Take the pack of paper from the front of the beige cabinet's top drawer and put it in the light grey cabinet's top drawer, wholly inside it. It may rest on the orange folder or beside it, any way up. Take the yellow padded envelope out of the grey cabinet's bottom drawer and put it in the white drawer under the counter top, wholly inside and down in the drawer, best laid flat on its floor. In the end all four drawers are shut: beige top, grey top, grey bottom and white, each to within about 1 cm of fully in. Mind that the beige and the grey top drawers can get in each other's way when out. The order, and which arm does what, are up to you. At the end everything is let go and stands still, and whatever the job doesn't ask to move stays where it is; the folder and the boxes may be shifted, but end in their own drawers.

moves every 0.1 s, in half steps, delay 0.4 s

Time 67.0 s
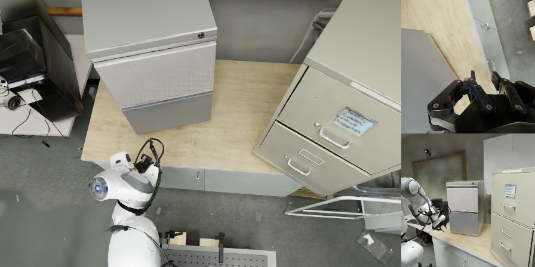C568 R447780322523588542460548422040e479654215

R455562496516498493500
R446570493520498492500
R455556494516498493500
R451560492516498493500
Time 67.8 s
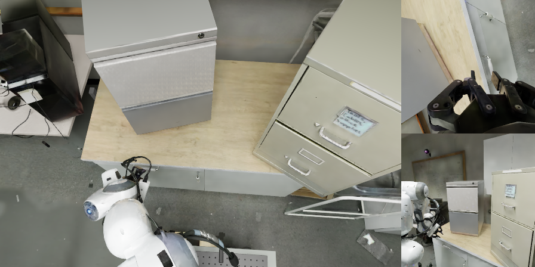C568 R436799319526581553465559428040e474659233

R459566501521496493500
R456578501524496490500
R463562499518496493500
R470568504518496493500
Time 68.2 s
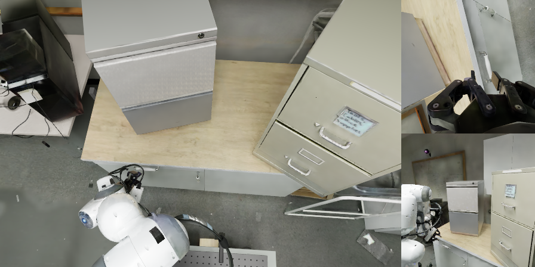C568 R429808318529576559468565432040e469665243

R480566511521496493500
R484564512521496493500
R486562508520496495500
R484544507516496496500
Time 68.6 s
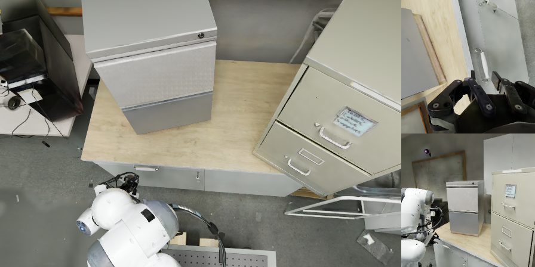C568 R425819317532569565471572437040e463673252

R486534508516496496500
R489524508514494497500
R489518508516494499500
R491516506514494497500
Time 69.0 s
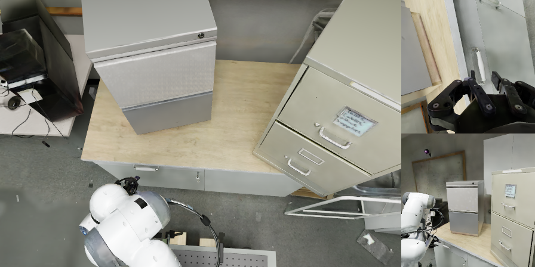C568 R424829318534564569474577442040e457682258

R491514506513494499500
R490512504513494499500
R490510504513494499500
R490508504513494499500
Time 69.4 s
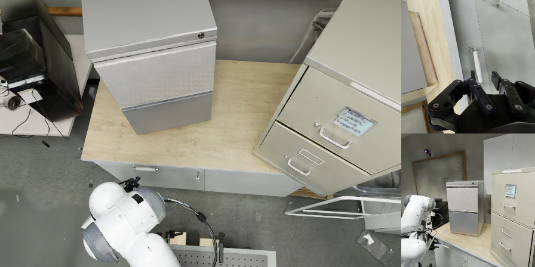C568 R424834319535560571475580445040e453688261

R489504503511494500500
R489498503508494500500
R490492501508494500500
R491490503508494500500
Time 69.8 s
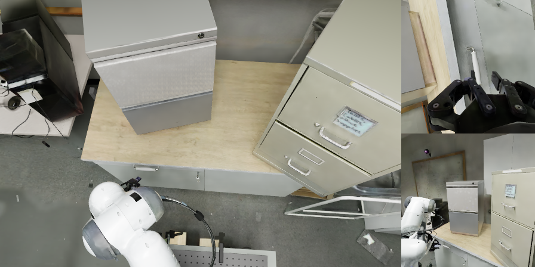C568 R424837319536558573476581447040e451691263

R490488501508494500500
R492490500508494500500
R493490498507496502500
R497492497
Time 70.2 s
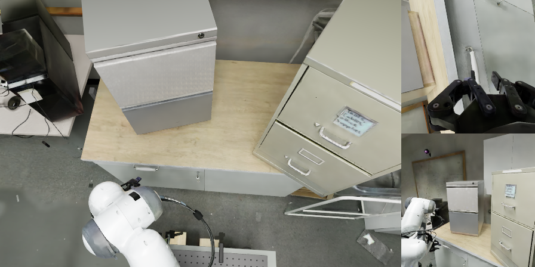C568 R424838320536557573477582448040e450693263

R500494497
R506496497
R506496497
R506496497
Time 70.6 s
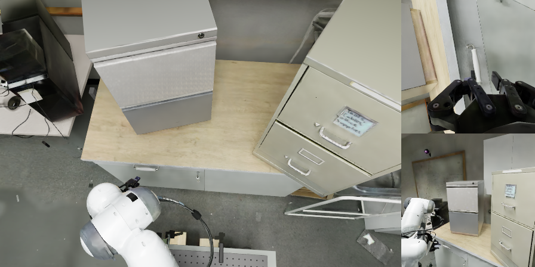C568 R422838320535555576477583450040e449693263

R503496497
R501494499
R501494499
R500494500
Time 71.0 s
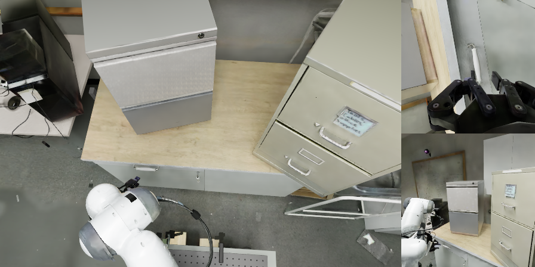C568 R422838320535555576477584450040e448693262

R500494500
hold
hold
hold
hold
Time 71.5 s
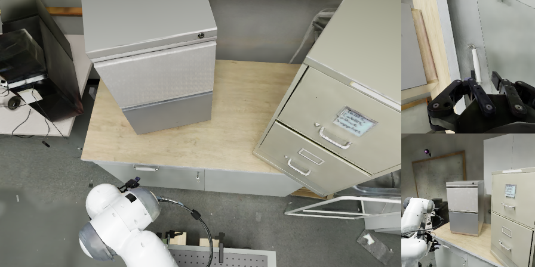C568 R422837320535555576477584450040e448693262

hold
R507512516
R514522534
R522534551
R523546564
R513548551
R508554548
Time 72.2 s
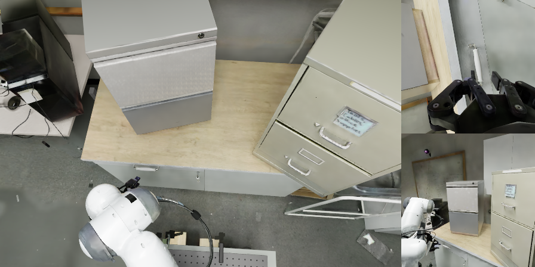C568 R423837320535554577478584451040e449692262

R504554544
R502552542
R501548535
R501546533
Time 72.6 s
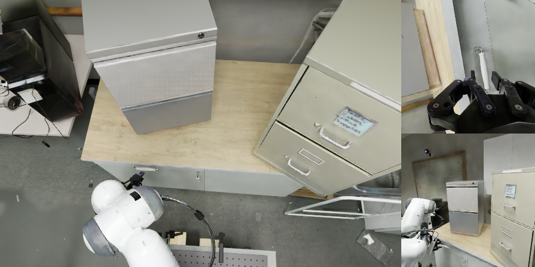C568 R428838327535553577478585452040e451694264

R500542528494498500500
R498542527494498500500
R498540527494498500500
R498540527494498500500
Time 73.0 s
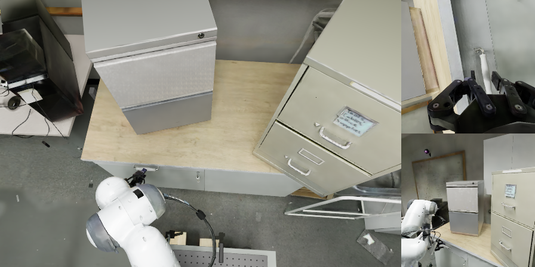C568 R429841332535553577477585452040e451697266

R501540527494498500500
R498538524494498500500
R497536520493498498500
R496532515493498498500
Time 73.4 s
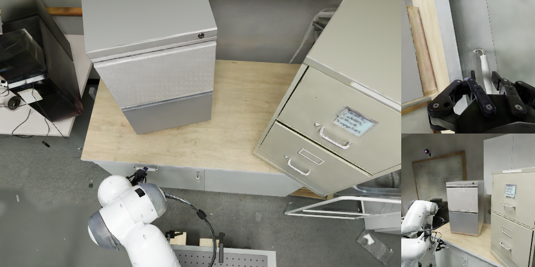C568 R430843334535553577477585452040e451699268

R494530511494498500500
R494528511494498500500
R494528511494498500500
R496524510
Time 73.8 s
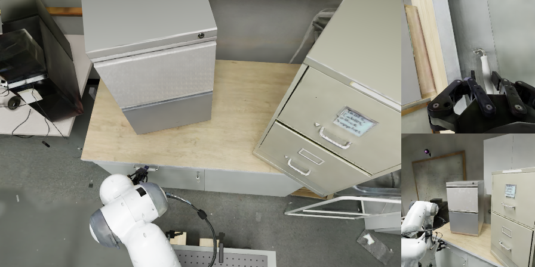C568 R431845336535553577477585452040e452701269

R498518507
R499510504
hold
hold
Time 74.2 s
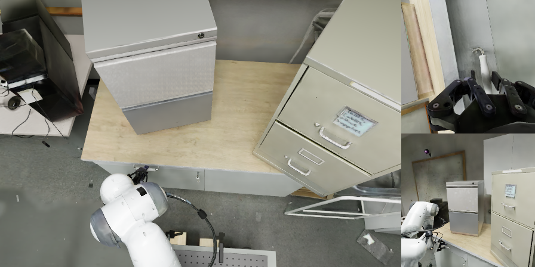C568 R430847337535554577477584451040e452702269

R499494499
R500494497
R500494497
R500494497500500500461
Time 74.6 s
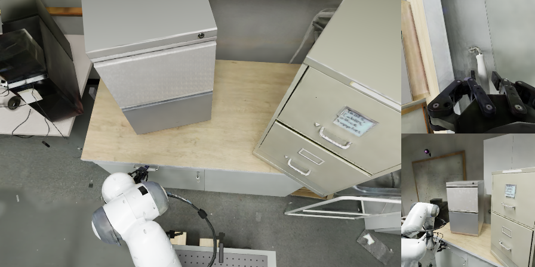C568 R430849338535555576478584450040e452704270

R500494497500500500461
R500494497500500500463
R500494497500500500473
R500494497500500500483
R500494497500500500485
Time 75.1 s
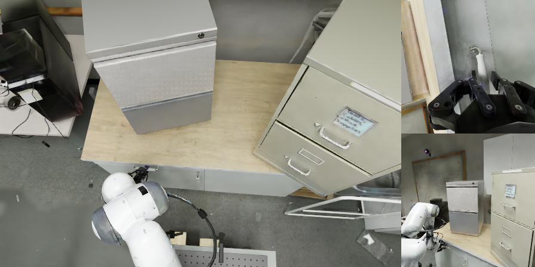C568 R430849338534555576478584450032e452704270

R500494497500500500485
R500494497500500500485
R500494497
R500494497
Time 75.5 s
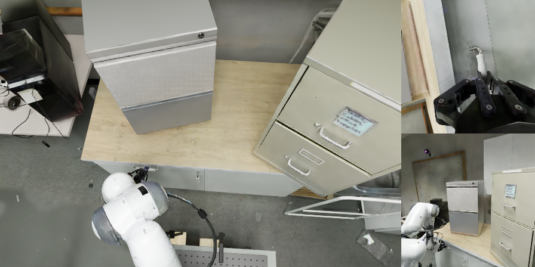C568 R430849338534555576478583449015e452704270

R500494497
R500494497
R500494497
R500494497
R500496497
R500494497
R501494499
R500496500
R501496501
R501496501
R501496501
R499496473
R497496445499502501490
R494496416497502503490
R492496397
R493496404499504504490
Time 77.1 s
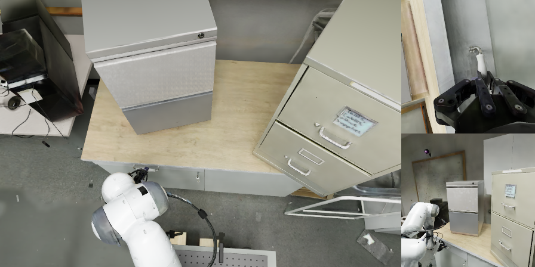C568 R430849337534555576478583449015e452703270

R493496401499504504490
R492496399499504504490
R493496415499506504490
R493496409499506504490
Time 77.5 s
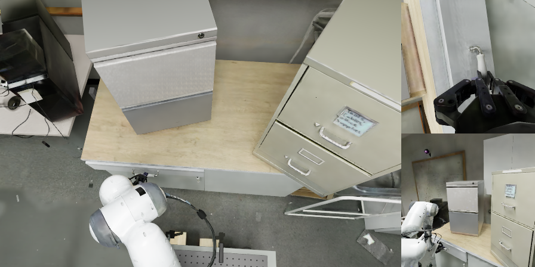C568 R429849328533558575479582446015e451701268

R493496407500506506490
R494496416501506504490
R493496409500506506490
R492496405500506506490
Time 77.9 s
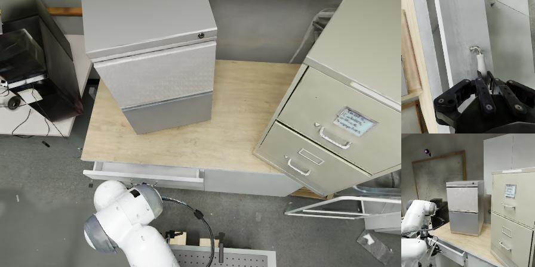C568 R428849315532560573478580444015e449698266

R494496416500506506490
R492496411500506506490
R492496405500506506490
R493496418500506506490
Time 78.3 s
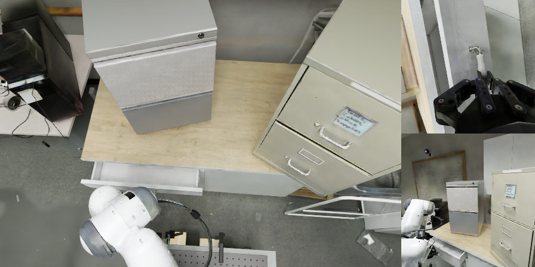C568 R428849303531562572478578442015e447696263

R493496415500508506490
R493498418500508506490
R494498425501508504490
R494498436501508504490
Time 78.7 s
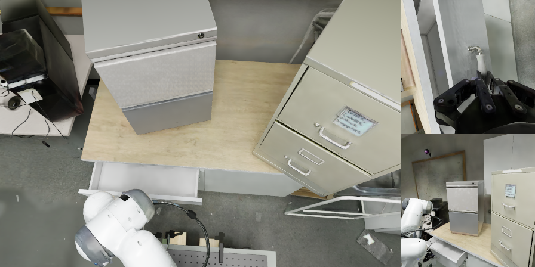C568 R427849291531564570477576440015e445694261

R495498446501508504490
R495498455501508504490
R495498460503508503490
R496498465503508503490
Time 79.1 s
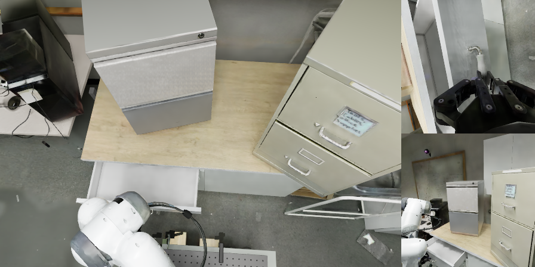C568 R426849281530566569476575438016e442694258

R496498467504508504490
R496498467504506504490
R496498467504508504490
R498498469503508503490
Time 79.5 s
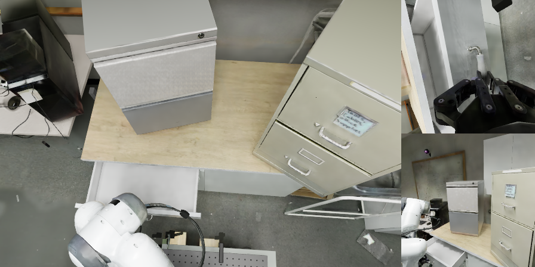C568 R425849275530567568476574437016e441693257

R498498475503508503490
R497498480503508503490
R497498486506508503490
R497498489506508503490
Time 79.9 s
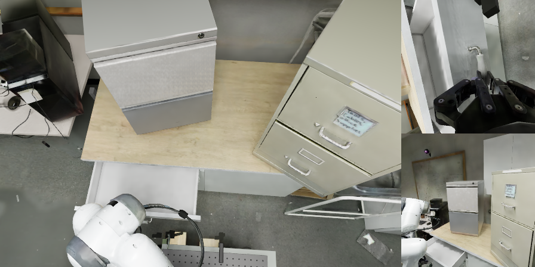C568 R425849272529568567476574437016e440693256

R497498489506508503490
R497498489506508503490
R499498490506508503490
R497498494504506501490
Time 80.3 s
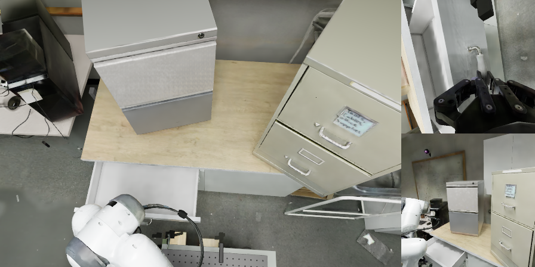C568 R425849270529568567476573436016e440693256

hold
R500498506
R500498508
R498498510
R498498510
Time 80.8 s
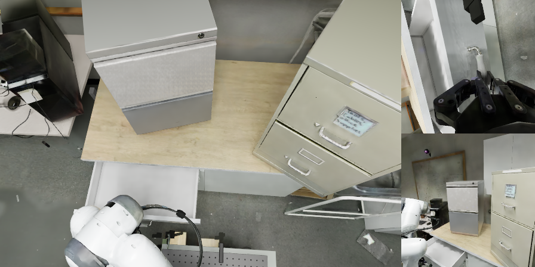C568 R425849268530568567473574438016e439694256

R498498510
R498498510
R498498510
R492478491500500500540
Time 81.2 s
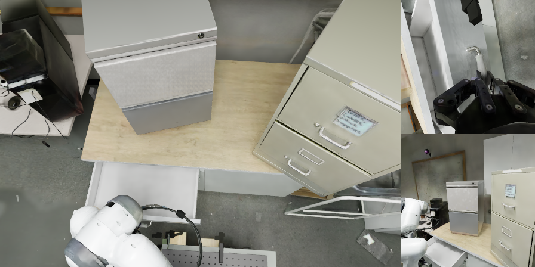C568 R425849268531568567473574438016e439694256

R482460473500498500540
R481416469494494503540
R482388467482486507540
R499370482469480508540
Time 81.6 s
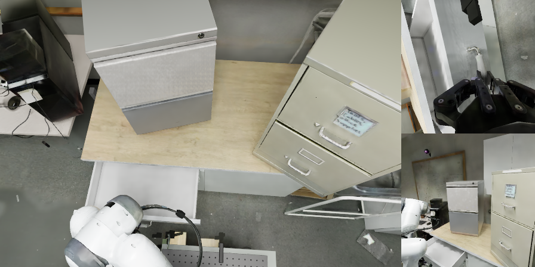C568 R425849268531567567472574439016e439693255

R516362496460478511540
R527358516463476508535
R531356529469476508526
R529360541482476504517
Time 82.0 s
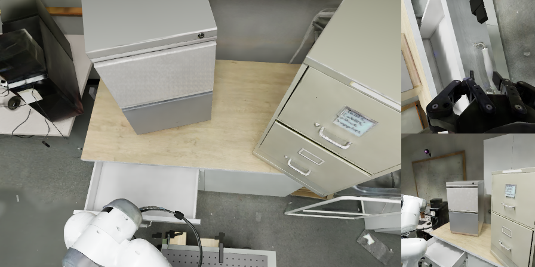C568 R421837265531567567469574441048e443684249

R523364553491478503507
R519370563500478500500
R513376568504478499500
R510382574504480499500
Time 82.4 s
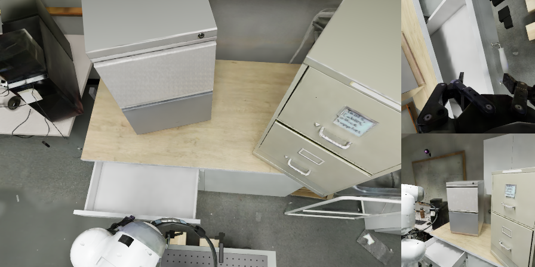C568 R425816270527577558467564430084e462662231

R510386577503480497500
R507390582503480497500
R504394588504480496500
R501402596507480493500
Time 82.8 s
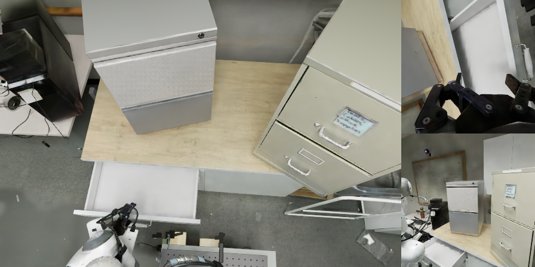C568 R430795281528574561469567433088e472654205

R495410607510478490500
R488428609510478490500
R486444609512478486500
R484458607510480485500
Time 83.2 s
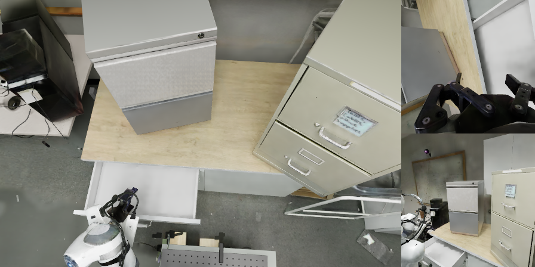C568 R436777294530568567472573438088e477654191

R477482580503482486500
R473492584503482486500
R472498591506482486500
R473496607509482483500
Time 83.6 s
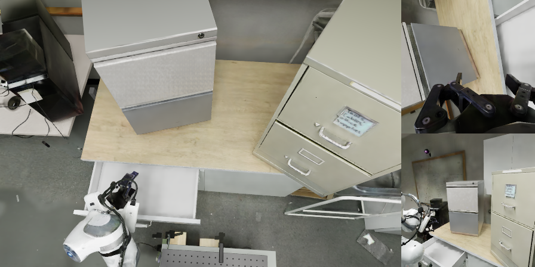C568 R439764308532560574476580445088e477654188

R470508587504484487500
R467512593504484487500
R466514600507484485500
R470512613510484482500
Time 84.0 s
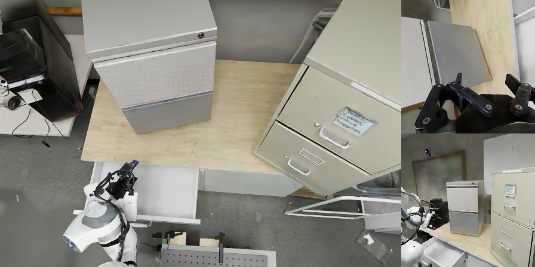C568 R440757318535551578482586452088e476654193

R467522593504484487500
R469526597503484489500
R469524597504484487500
R472522597506484486500
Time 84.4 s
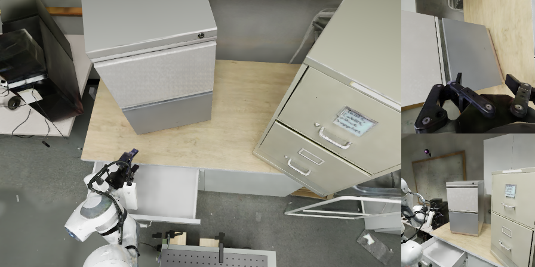C568 R441753328538542582489591459088e475653202

R472526591504484487500
R472532575499486490500
R473534567497486491500
R476534562497486491500
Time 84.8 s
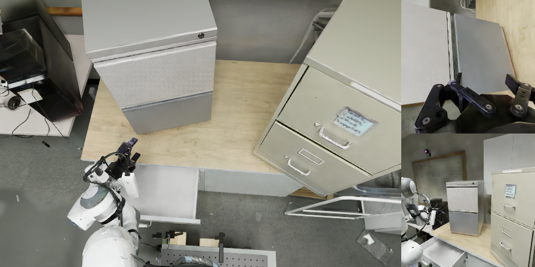C568 R441750339540532586495594467088e474654213

R478532558497486491500
R479536553496486493500
R478536552493486493500
R479536551493486493500
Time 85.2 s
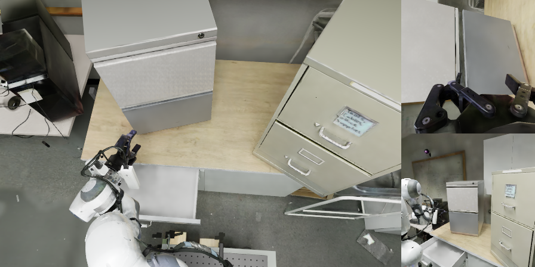C568 R440749346541526587500596472088e474655221

R479536551494486491500
R481536549494486491500
R481540544493486493500
R480542536492486494500
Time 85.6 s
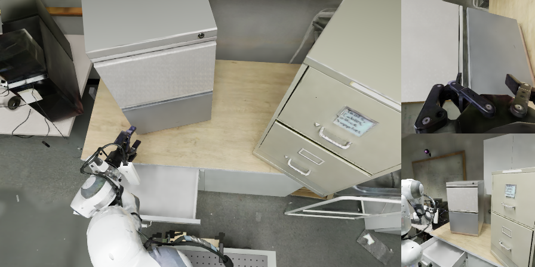C568 R440748350541523588501597475088e474656224

R481542532490486496500
R481540529490486496500
R481540529490486496500
R480540528490486496500
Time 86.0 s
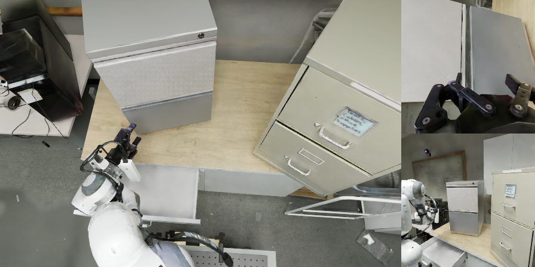C568 R440747353541520589503597476088e474657227

R481538527490488496500
R484530521492490497500
R488518514494494497500
R491506506
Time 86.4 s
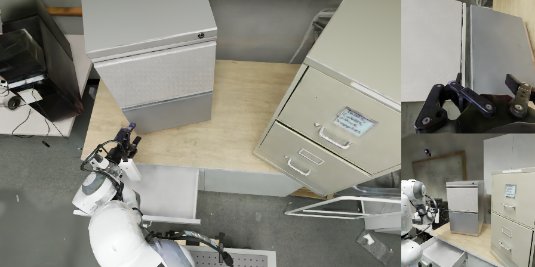C568 R440748354541520589504597476088e474657228

R496496499
R499494496
R500492494
R503494494
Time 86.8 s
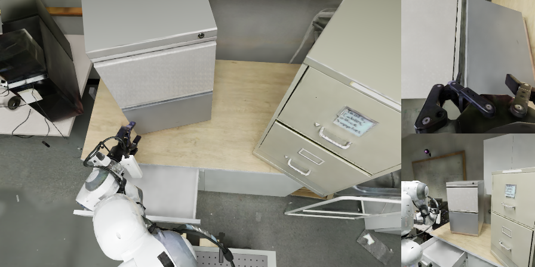C568 R438753357537523590506596473088e474659232

R503494494
R497498511501496501500
R492504527500490503500
R491510542500486506500
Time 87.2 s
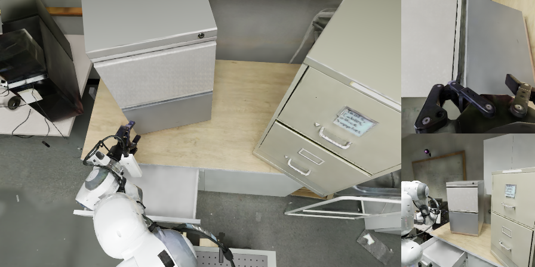C568 R438753357537523590507596472088e474659233

R492516555500486506500
R492522558500488508500
R488528559500490508500
R489528544500494508500
R488526537500498508500
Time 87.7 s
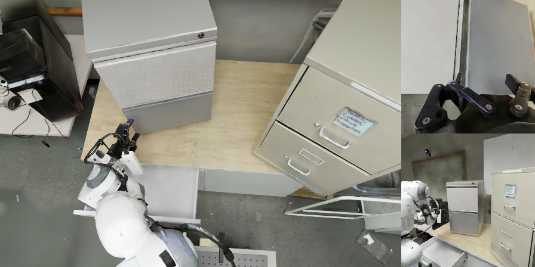C568 R436753360532523592509596473088e475659234

R488522531500498508500
R488520531501500507500
R491518531500500506500
R492518530
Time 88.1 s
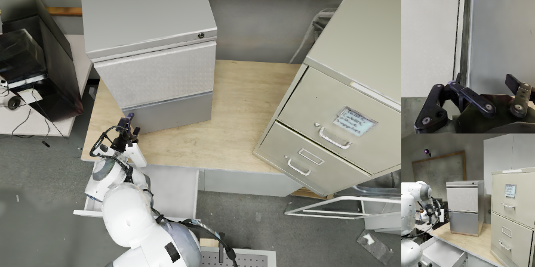C568 R436754367527523593509596473088e476661238

R492518530
R492518527
R492518527
R492518527
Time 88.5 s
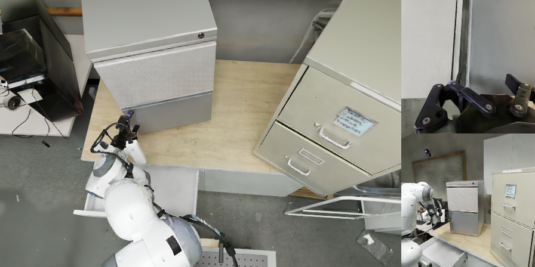C568 R434755370526524594508596473088e476663241

R493518524
R495516518
R496512515
R496510513
